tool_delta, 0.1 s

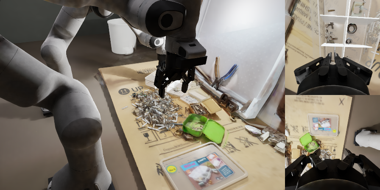R 108 345 570, -3 100 -1, -90 -3 -44, 85. L 142 590 1255, 2 100 0, -57 1 -82, 11. Camera 647, 0 53 85, 100 0 0

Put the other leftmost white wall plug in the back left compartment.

L493516438498497484501
